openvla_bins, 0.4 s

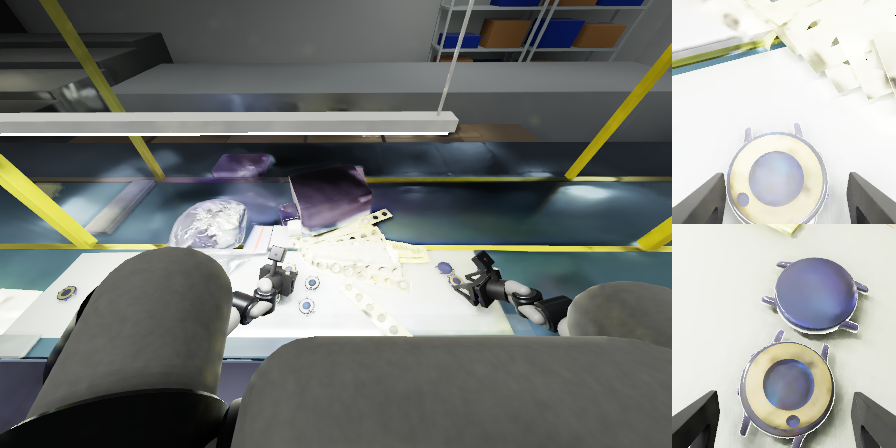R 395 184 736, -43 5 90, 81 -42 41, 61. L -157 156 778, 26 -15 95, 95 22 -22, 56. Base. Camera 685, -1 -70 -72

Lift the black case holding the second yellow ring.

128 131 135 129 128 128 178 128 116 117 128 128 128 157 128 128 128
